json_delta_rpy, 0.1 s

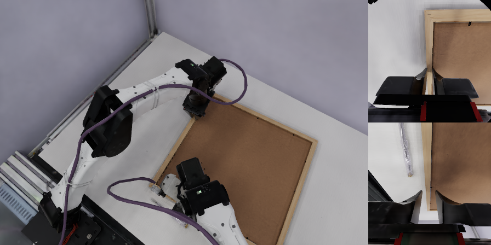R 228 -16 47, 2 9 -100, 100 7 2, 39. L 492 187 27, 26 2 -96, 8 -100 0, 15. Camera 137 -6 756, 37 26 -89, 57 -82 0

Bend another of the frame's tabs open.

{"right": {"grip": 0.46}, "left": {"grip": 0.00}}
